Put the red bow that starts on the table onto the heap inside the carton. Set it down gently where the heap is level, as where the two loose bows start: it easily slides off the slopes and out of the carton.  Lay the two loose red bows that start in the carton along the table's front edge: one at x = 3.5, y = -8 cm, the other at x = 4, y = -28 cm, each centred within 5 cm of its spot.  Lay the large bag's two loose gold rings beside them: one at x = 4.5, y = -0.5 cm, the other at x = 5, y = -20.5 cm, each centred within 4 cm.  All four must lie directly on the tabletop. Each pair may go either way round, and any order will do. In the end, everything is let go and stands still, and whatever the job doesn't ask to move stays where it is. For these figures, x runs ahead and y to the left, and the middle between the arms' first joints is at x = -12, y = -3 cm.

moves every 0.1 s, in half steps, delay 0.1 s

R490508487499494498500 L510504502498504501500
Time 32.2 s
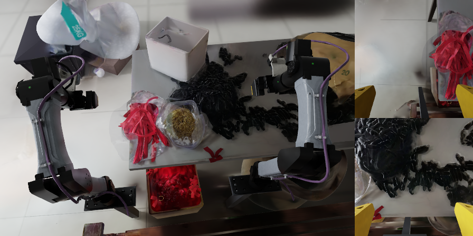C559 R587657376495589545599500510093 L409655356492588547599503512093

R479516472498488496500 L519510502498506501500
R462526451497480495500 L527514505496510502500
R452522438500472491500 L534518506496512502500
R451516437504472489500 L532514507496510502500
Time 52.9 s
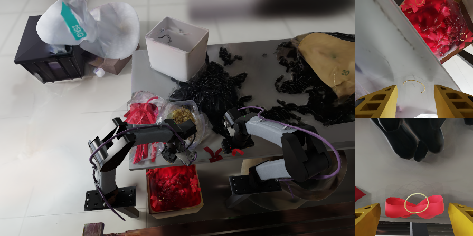C559 R568729344506600501596494527077 L495728335501600500448501415040

L484394494501494497500
L482398495501492497500
R499484503 L463418486500478500507
R501470502 L448438478497464503507
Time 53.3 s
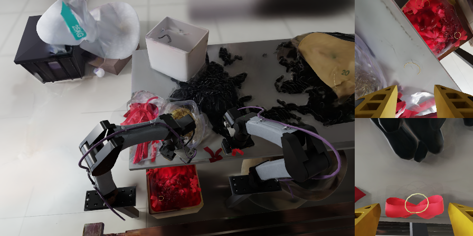C559 R568729344506600501596494527077 L494717334503600501448503415041

R500450496 L428448472496452506511
R500436487 L412456468496444506508
R484442465492502497500 L404462463494440507511
R466452450490506498500 L404466463494440507507
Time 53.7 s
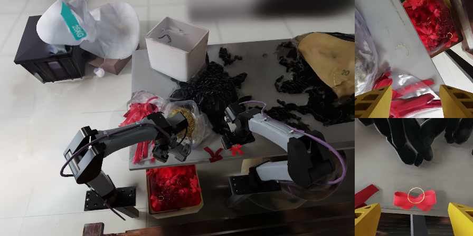C559 R566719347504600506596495527077 L484709330504600502467503406056

R447476432487510500500 L406466464494438507510
R441492428487516500500 L408466463494438507507
R439502434487522501500 L411468464494440507510
R442504441488524503500 L418472465494446507507
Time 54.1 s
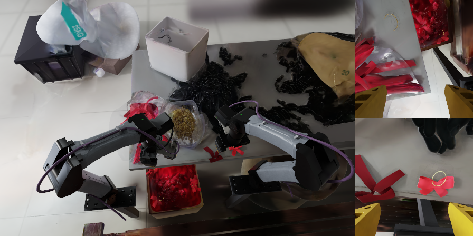C559 R556716339503600505596495529077 L472704325503600502493503400068

R454506453488524503500 L430478468495454509500
R464510459487522501506 L438482471495462509506
R469512466489518501506 L447486476495466509506
R471512470492514502500 L451486479496468506500
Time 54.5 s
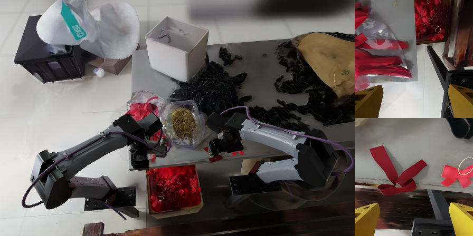C559 R549716334502600503598498522083 L464701322503600502510501401077

R471512476492512502500 L457488482496472506500
R476510482495510503500 L464490484498478505500
R479516488495508503500 L467492486496480506500
R482518489495506503500 L469492486496482506500
